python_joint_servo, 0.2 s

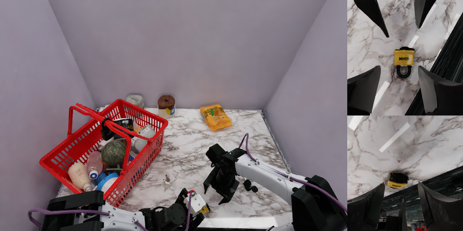R joints 31 89 58 -59 -1 69, 187 -145 65, -3 2 -100, -62 -79 0, 64. L joints -78 91 27 40 -20 -7, 137 -62 67, 51 -77 -39, -84 -55 -1, 68. Camera -79 30 826, 70 1 -72, 2 -100 1
right.servo_j([0.537, 1.557, 1.006, -1.028, -0.020, 1.213])
right.gripper.move(0.064)
left.servo_j([-1.353, 1.582, 0.475, 0.693, -0.344, -0.131])
left.gripper.move(0.068)

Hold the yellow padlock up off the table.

right.servo_j([0.526, 1.567, 1.042, -1.069, 0.013, 1.237])
left.gripper.move(0.067)
